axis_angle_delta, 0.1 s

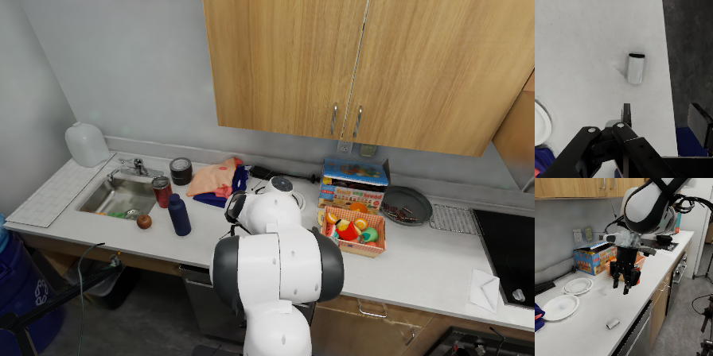R 528 176 172, 5 28 -96, -98 22 1, 56. Camera -143 -23 1122, 72 16 -67, 22 -98 0

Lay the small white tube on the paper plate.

position: 0.3 0.2 -3.9; rotation: 0.50 -0.44 -0.74 5.3
